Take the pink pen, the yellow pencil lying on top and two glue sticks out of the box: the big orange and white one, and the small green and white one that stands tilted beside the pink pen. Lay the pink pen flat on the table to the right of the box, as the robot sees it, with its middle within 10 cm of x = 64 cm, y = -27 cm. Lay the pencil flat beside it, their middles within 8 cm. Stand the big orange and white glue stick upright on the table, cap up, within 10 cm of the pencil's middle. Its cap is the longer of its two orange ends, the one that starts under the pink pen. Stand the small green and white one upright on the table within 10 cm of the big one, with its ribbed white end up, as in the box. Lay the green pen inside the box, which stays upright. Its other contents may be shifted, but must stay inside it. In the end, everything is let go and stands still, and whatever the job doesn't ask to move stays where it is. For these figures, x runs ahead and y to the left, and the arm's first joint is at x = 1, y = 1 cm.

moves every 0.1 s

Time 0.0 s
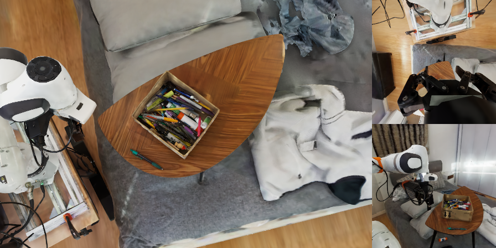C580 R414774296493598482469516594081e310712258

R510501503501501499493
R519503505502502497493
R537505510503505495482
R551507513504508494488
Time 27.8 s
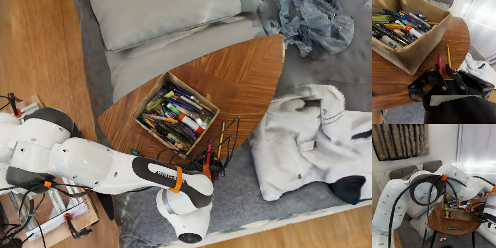C580 R518820279519563575598482490023e408720271

R497500501
R497500501
R497500501
R497500501
R497500501
R497500501
R497500501
R498500500
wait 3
R498491496
R497481492
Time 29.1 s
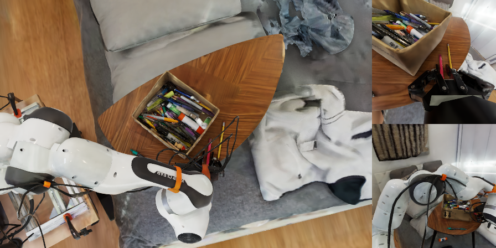C580 R517820279519563575598483490023e408719271

R497463488
R497447485
R495432488499499499500
R493424492498498497500
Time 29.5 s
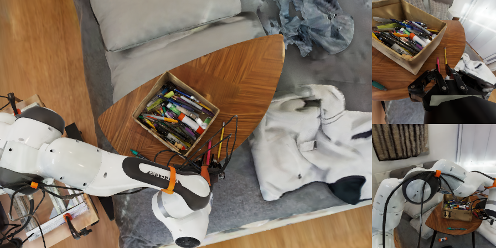C580 R516808276520565573598480490023e402715271

R489430502491495491500
R485440511485492487500
R482458517482491485509
R481471520482491484509
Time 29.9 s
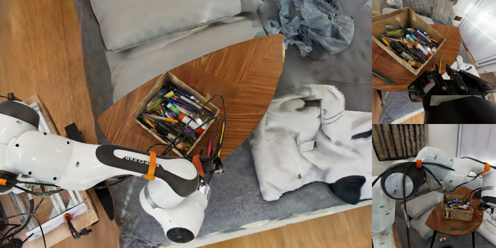C580 R514791279524572565595468501028e390707272

R479481521481489481507
R478486520479488479500
R477489522476487476500
R476489524475487475500
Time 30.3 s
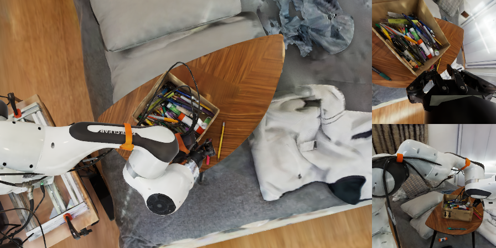C580 R510788286533579551585451521032e376702274

R475491523476487476500
R476494520478488478500
R479498517479488479500
R482502515480489480500
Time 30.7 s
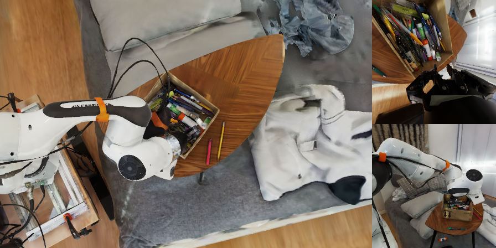C580 R504788294547580537568441543032e364699275

R491511517480490481500
R499519519481490482500
R509522516486493488500
R517523512492496493500
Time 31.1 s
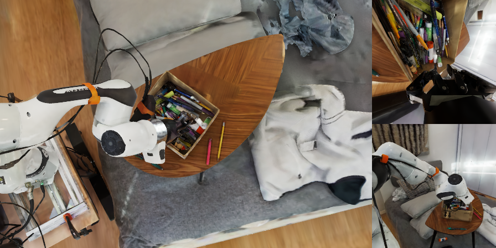C580 R501794301557578527553440560032e361698276

R519515504497498497500
R519507499
R519499497
R518494498
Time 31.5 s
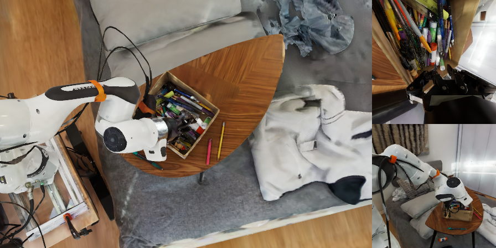C580 R502798301557578526552441562032e365699277

R517493498
R516494499
R514496499
R510499501
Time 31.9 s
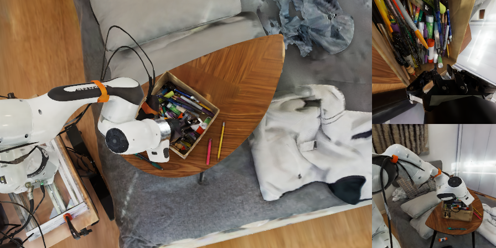C580 R505797300559577526551440562032e366699278

R505501502
R501501503
R498500502
R497499501
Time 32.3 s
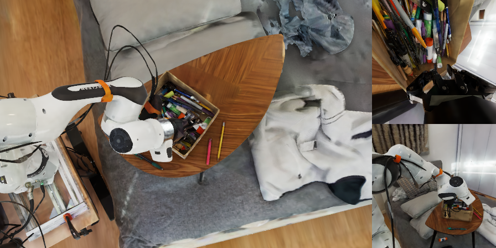C580 R507797301558577526551440562032e368699278

R497499500
R497499500
R497498500
R497498500
R497498500
R497498500
R497499500
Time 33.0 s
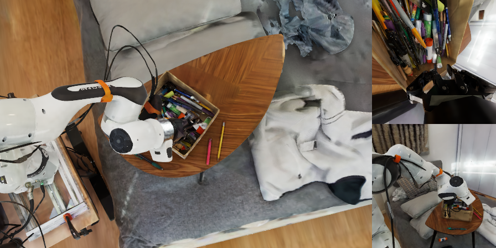C580 R506797301558577527551440562032e368699278

R497500499
R497501499
R498501499
R498501499
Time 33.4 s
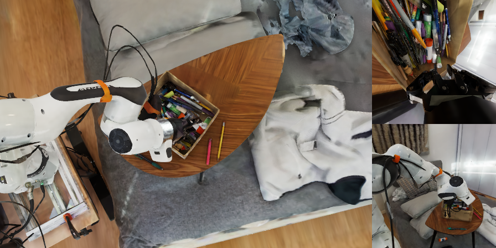C580 R506797301558577527551440561032e367699278

hold
hold
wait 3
R505506501
R509512502
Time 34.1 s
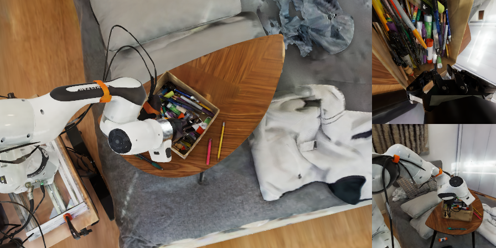C580 R506797301558577527551440561032e368699278

R514518504
R519523505
R524523506
R527523506498501500500
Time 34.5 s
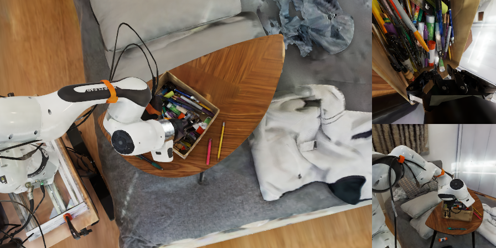C580 R506801302557577528551440561032e370700280

R526519505
R525516504498501499500
R520511502498501498500
R517507501498501498500
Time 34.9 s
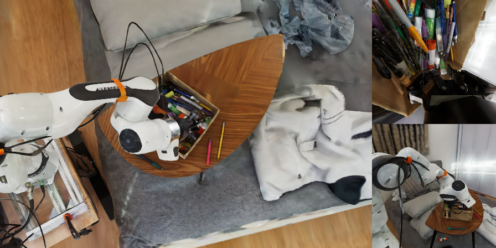C580 R510806303556578528552440561032e376702282

R514504501498501498500
R512503501498502498500
R511503501498502498500
R511503500
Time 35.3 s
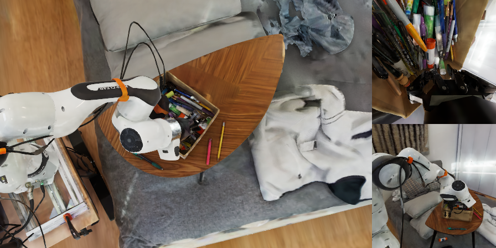C580 R511806303557578527552440561032e377702283

R510504501
R507504501
R505502500499500500468
R502501500500500500468
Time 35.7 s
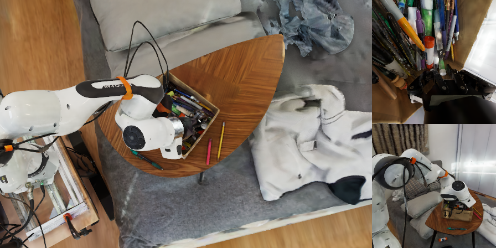C580 R513807304558577526552441562025e379703284

R500499500500500500471
R498499499500500500479
R498499499500500500479
R498499499500500500479
R495493497
R491488496
R488482494
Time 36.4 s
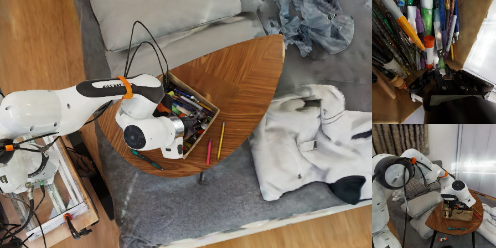C580 R514807304558578525551441562020e380703284

R484477493
R481473492502501500481
R478473491502501501481
R479481494502500501481
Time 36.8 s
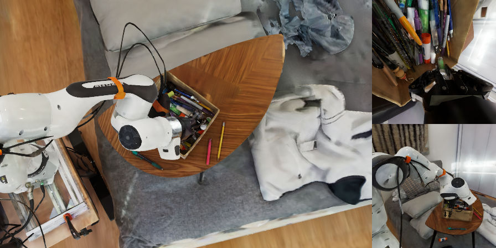C580 R512800302560576525551440562019e375701282

R481490496
R484497499502499503490
R487501499501499503490
R488501500501499503490
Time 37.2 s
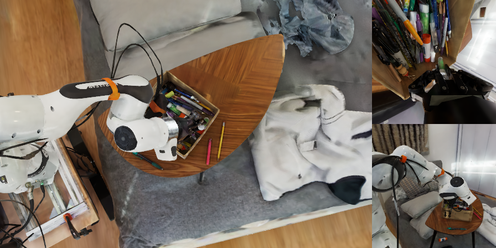C580 R511798301560576525550440562019e372700280

R489501500501500503490
R490500500501500503490
R493498500
R496498499
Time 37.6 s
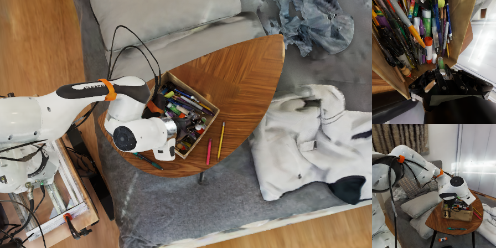C580 R508798301558578525552441562019e370700279

R498499499
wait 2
R502501501
R502501501
R502501501
R502501501
R502501501
R502501501
R502501501
R502501501
R502501501
R502501501
R502500501
R502500500
R503500500
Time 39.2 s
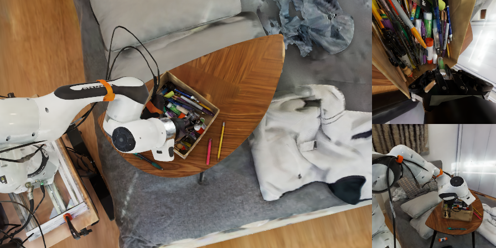C580 R507798301557578526552441562019e369700279

R503499500
R501489499
R499479498
R495464497
R491452496
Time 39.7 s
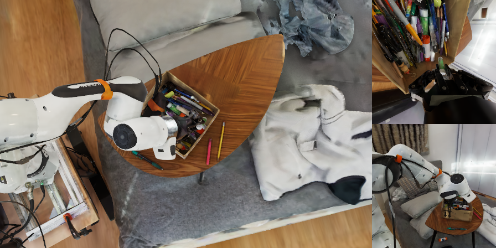C580 R509794301558578524552442562019e368700278

R490442496500499501490
R491438496499498502490
R513454499491497506490
R535472502483496509490
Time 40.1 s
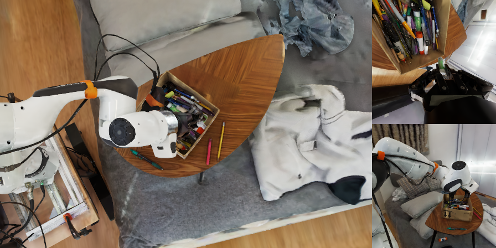C580 R510778301555580521552447567019e363699276

R556498505477496512490
R572519508474496513490
R580537509474496513490
R583546509475496513490
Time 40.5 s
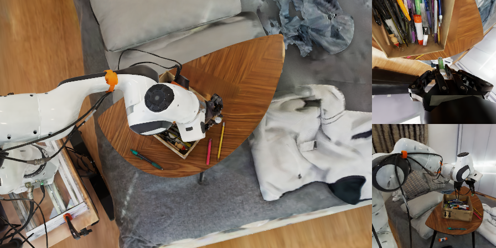C580 R525781303545589501553473580019e380704282

R578551508478496512490
R572550509479496511490
R556548508484497508490
R542546507488498506490
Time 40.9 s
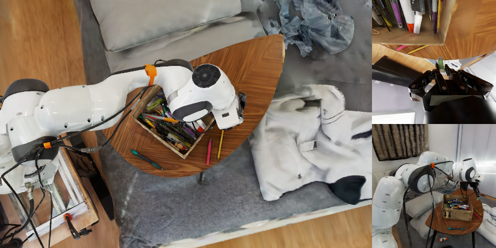C580 R543798305535592484551495586019e404717288

R526538504493499503490
R515531501496499502490
R507516499
R503504499
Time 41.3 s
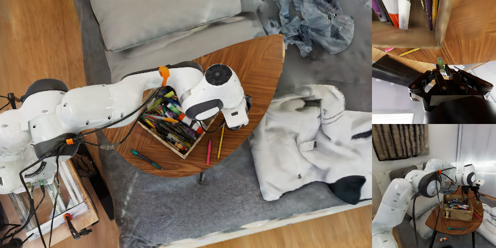C580 R548809305533592481551500586019e412725291

R501496500
R500494501
R499495501
R499496501
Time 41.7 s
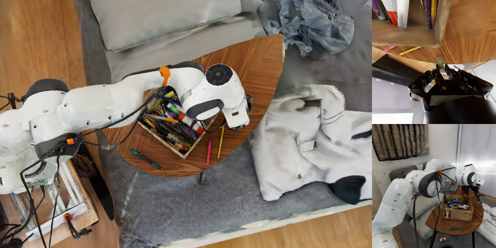C580 R548808305533592481551500586019e412726291

R498497501
R498498501
R498498500
R498499500
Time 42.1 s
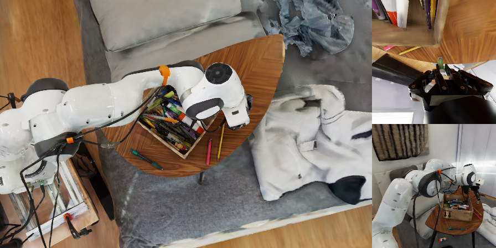C580 R548808305534592480551500586019e412726291

R498499499
R498499500
R498499500
R498499500
R498500500
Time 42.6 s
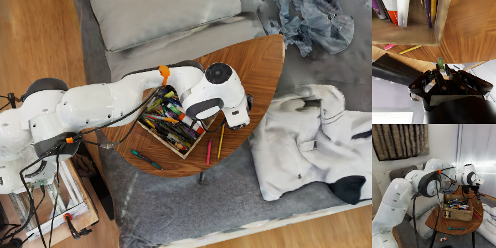C580 R548807305534592480551500586019e412726291

R498501500
R497501500
R497501500
R497501500
R497501500
R498501500
hold
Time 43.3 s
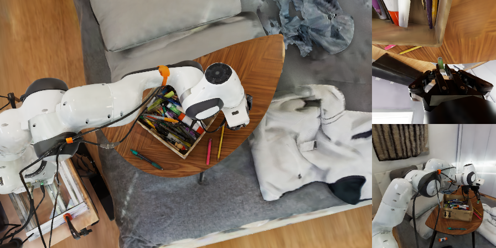C580 R548808305534592480550500586019e411725291

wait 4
R500502501
R500505501
R500507501
R500508501
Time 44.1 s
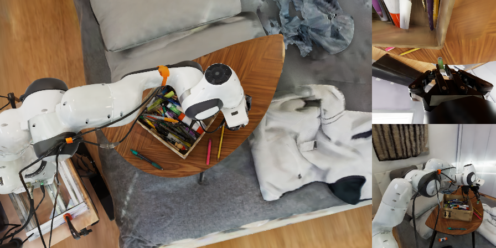C580 R547809305533592480551501586019e411725291

R501508501
R502509502
R503509502
R505509503
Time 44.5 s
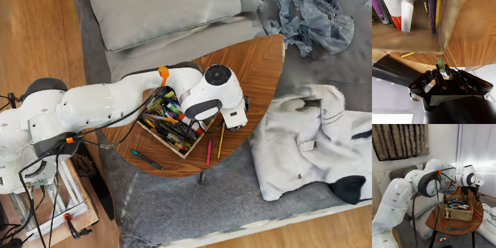C580 R546811305531593480551502586019e411725291

R506509503
R507509503
R507509503
R507509503
R507509503
R506509503
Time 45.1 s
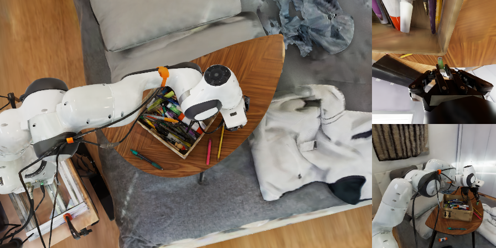C580 R546811305532593480550501586019e411725291

R500500500500500500490
hold
hold
hold
R500500500500500500517
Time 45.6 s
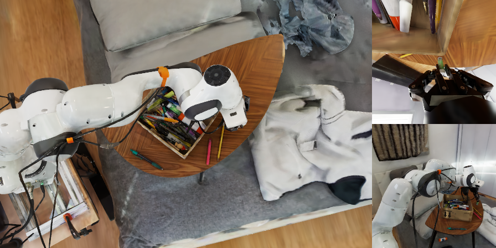C580 R546811305532593480550501586019e411725291

R500500500500500500517
R500500500500500500517
R500499500500500500511
hold
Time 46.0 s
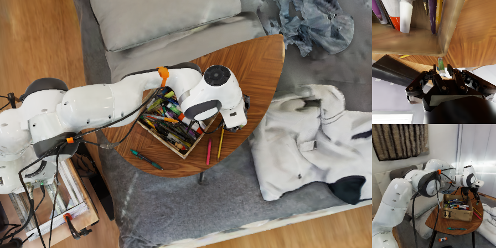C580 R546811305532593480550501586036e411725291

hold
hold
hold
hold
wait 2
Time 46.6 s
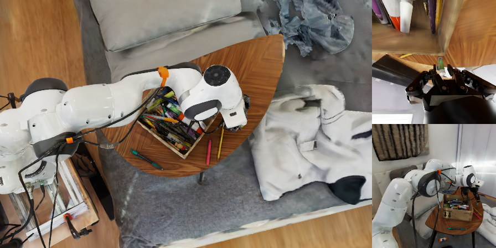C580 R546811305532593480550501586036e411725291

hold
R499492501
R498484502
R496473503
R495465504
R492453504
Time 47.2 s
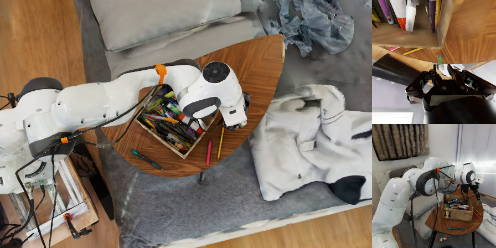C580 R545804305533592480551501586036e409722291

R489445504501500502500
R469455504506500506494
R450467505510500510494
R433483504513499513491
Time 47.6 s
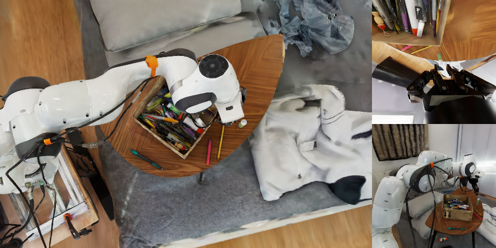C580 R539791307529594484551499586030e404718290

R422493502515499514495
R416499500515499514495
R414501499515500514500
R425514500513500512500
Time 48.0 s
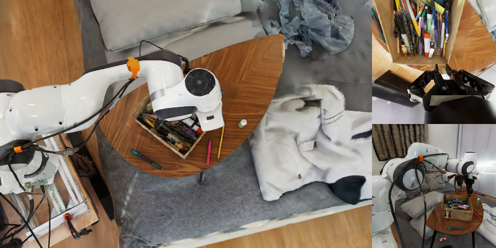C580 R515789308512599501551493585024e390708285

R438525501511500510500
R460533502507500506500
R479536501504500503500
R494526501
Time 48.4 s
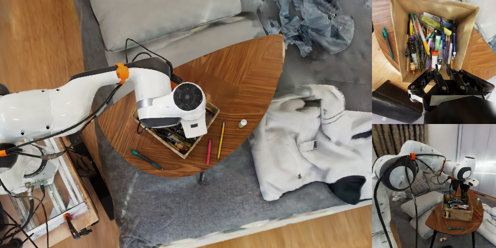C580 R502796309503600508552491585024e383704282

R502515500
R506505500
R508501500501500497500
R508500500501500497500
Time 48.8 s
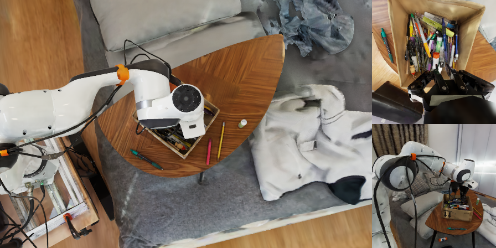C580 R500799309503600508552491585024e383704283

R508500499501501497500
R506500499
R504501499
R502501500
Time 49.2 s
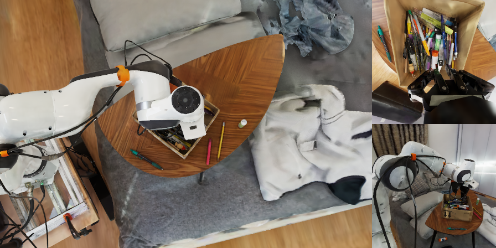C580 R502799309505599509552489585024e383704282

hold
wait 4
R503508501
R504515501
R505522502
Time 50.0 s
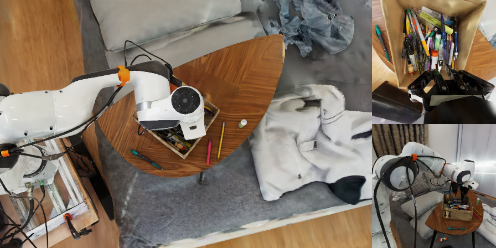C580 R502801309506599509552489585024e384705282

R505527503
R505525503
R504522503
R503513502
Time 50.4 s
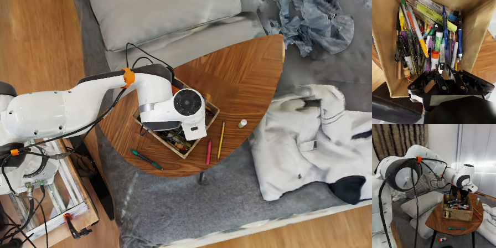C580 R503808309505599509552489584024e387706283

R502506502
R502502501
R502500501
hold
hold
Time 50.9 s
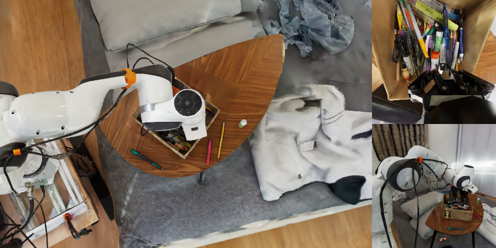C580 R503809310505599509553489584024e387706283

R501500501499500500476
R501500501499500500476
R501500501499500500479
R500501500499500501485
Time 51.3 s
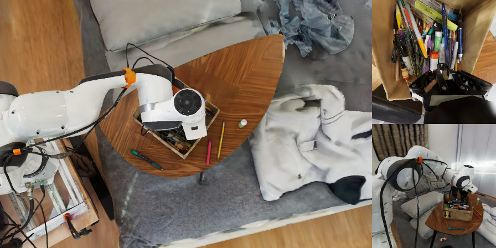C580 R504809310506599509552489585015e387706283

R502493500500499501485
R504485500502499501485
R507484505508496503490
R510485510515494505490
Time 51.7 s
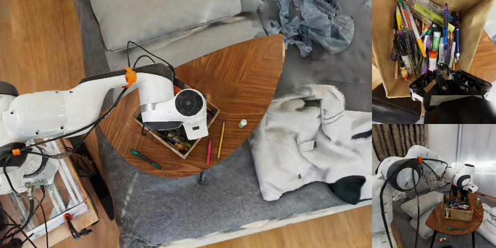C580 R504807311505599513551486585015e388707283

R511490512520492506490
R514495512522491507490
R512505509517492506490
R510511508512494504490
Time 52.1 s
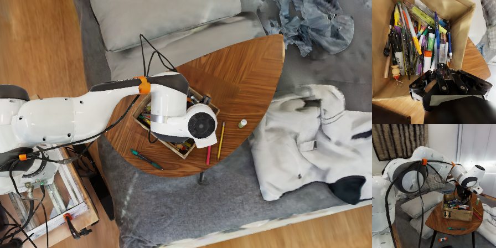C580 R507806314499595532546472584015e393709282

R506510507507496503490
R502505507504497502490
R501499505502498502514
R499496502502498502505
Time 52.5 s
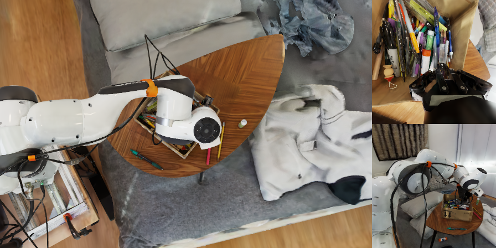C580 R508808315497594535545470584018e396711281

R499496501502499501505
R499498501
hold
hold
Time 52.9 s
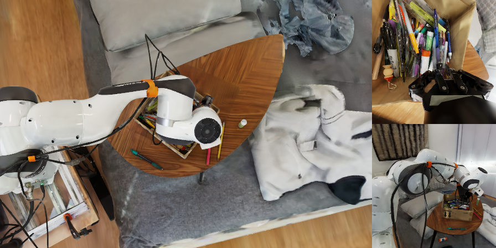C580 R508808316496593536544469584019e396711281

hold
hold
hold
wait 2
R500492497499500501500
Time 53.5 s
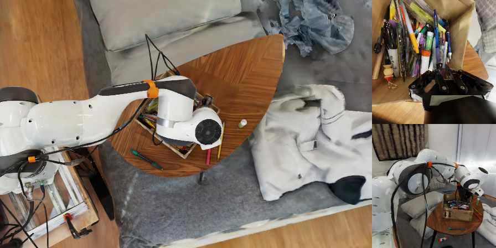C580 R508807316496593537544469584019e396711281

R500485493498500501500
R497482488492502503500
R493482484485504504500
R489487482479506506500
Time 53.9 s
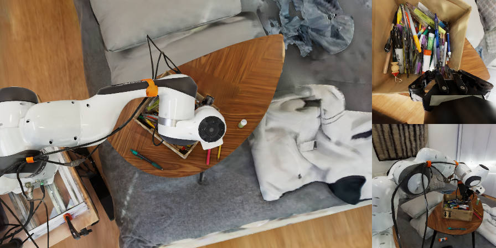C580 R508804313493595531545476586019e396711281

R487490484477507506500
R486492486476508506500
R486493485476508506500
R488497485480507504500
